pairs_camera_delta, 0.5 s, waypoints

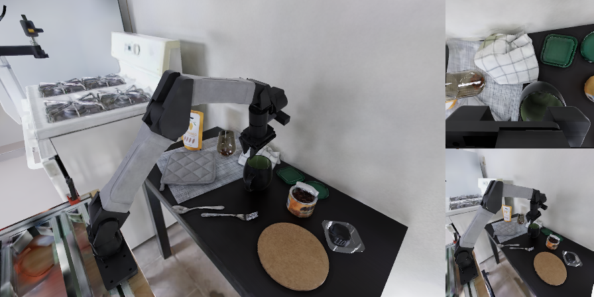R 90 21 730, 11 59 80, 61 59 -52, 29. Camera 539, 1 -84 -55

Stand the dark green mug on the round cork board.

position x=+12 y=+13 z=+26 rotation rx=+1.4 ry=+2.2 rz=-1.0 grip=-1
